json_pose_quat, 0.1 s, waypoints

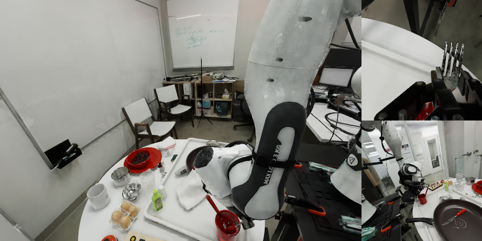R 321 110 108, -45 -13 -88, -29 96 0, 24. Camera 418 462 681, 30 -84 -45, -95 -30 -9
{"arm": {"position": [0.321, 0.110, 0.108], "rotation": [0.241, 0.141, -0.960, 0.033], "gripper": 0.024}}

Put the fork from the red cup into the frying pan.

{"arm": {"position": [0.321, 0.110, 0.110], "rotation": [0.242, 0.139, -0.960, 0.033], "gripper": 0.000}}
